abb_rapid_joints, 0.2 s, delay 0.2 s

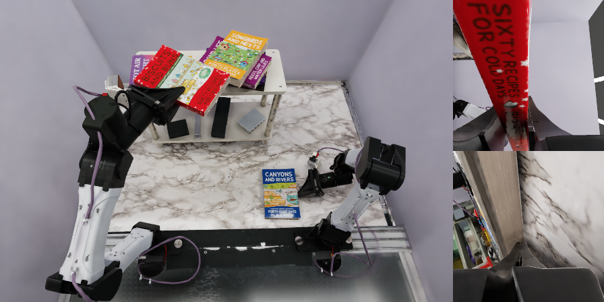R joints -24 110 43 -54 -53 -38, 174 -248 13, 3 86 -50, -2 -50 -86, 0. L joints -13 57 81 -23 18 -89, 273 155 490, 86 -52 0, -2 -3 100, 19. Camera -146 52 945, 49 -2 -87, -3 -100 0
T_ROB_R: MoveAbsJ [-24.1,109.7,43.0,-54.4,-53.5,-37.6], vmax, fine, tool0;
T_ROB_R: g_MoveTo 0.0;
T_ROB_L: MoveAbsJ [-13.2,56.8,80.6,-22.6,17.8,-88.9], vmax, fine, tool0;
T_ROB_L: g_MoveTo 18.7;

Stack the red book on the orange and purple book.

T_ROB_L: MoveAbsJ [-9.5,65.0,86.3,-21.3,5.7,-92.8], vmax, fine, tool0;
T_ROB_L: g_MoveTo 0.0;
